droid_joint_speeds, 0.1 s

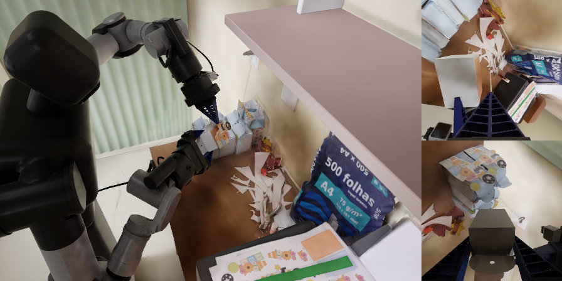R joints -10 -20 15 -142 -35 57 136, 399 0 176, 65 70 -28, -28 57 77, 62. L joints -92 64 -53 -108 93 67 -28, 437 7 243, 39 -48 -79, 61 -51 61, 1. Camera 189 -627 816, 24 68 -69, 94 -34 0

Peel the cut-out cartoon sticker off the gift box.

[-0.02, -0.13, -0.01, -0.01, -0.06, -0.09, -0.17, 0.43, 0.19, 0.20, 0.13, -0.11, 0.16, -0.23, 0.18, 1.00]
